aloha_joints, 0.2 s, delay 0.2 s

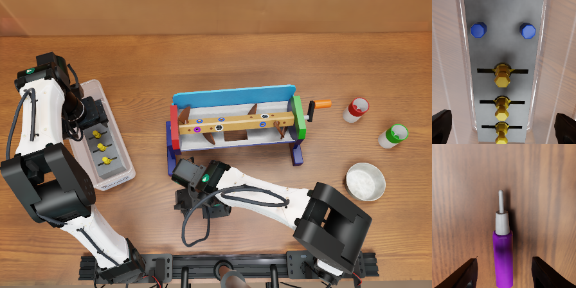R joints 60 107 70 -54 -1 -36, 165 38 54, -1 1 -100, 99 11 -1, 45. L joints 19 116 97 -73 1 -6, 363 374 122, -2 -2 -100, 40 -92 1, 79. Camera 29 40 917, 33 -1 -94, -2 -100 1
[0.338, 2.018, 1.701, -1.268, 0.013, -0.101, 0.82, 1.048, 1.874, 1.224, -0.938, -0.012, -0.634, 0.47]

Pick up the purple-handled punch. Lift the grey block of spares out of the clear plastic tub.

[0.340, 2.001, 1.696, -1.257, 0.009, -0.108, 0.83, 1.050, 1.879, 1.223, -0.938, -0.004, -0.638, 0.47]
